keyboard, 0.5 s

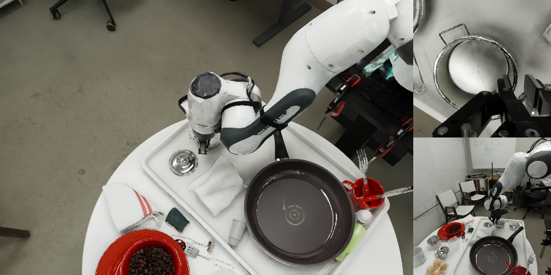R -6 976 472, 0 100 5, -11 5 -99, 23. Camera 1025, 0 89 45, 100 0 0

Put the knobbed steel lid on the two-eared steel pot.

> a54 r18 s33 k2 q3 z12
